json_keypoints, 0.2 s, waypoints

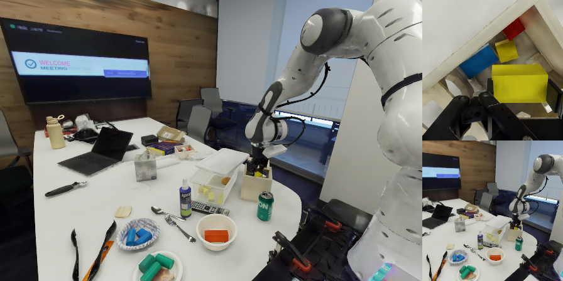R 524 -235 121, -1 0 -100, 8 100 0, 60. Camera 43 505 609, 71 -62 -34, -65 -76 3
{"arm": {"points": [525.5, -235.0, 241.3, 521.2, -275.3, 121.4, 527.4, -195.6, 121.1]}}

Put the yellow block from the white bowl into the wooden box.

{"arm": {"points": [529.9, -239.2, 226.3, 528.8, -259.4, 106.4, 531.1, -219.4, 106.3]}}
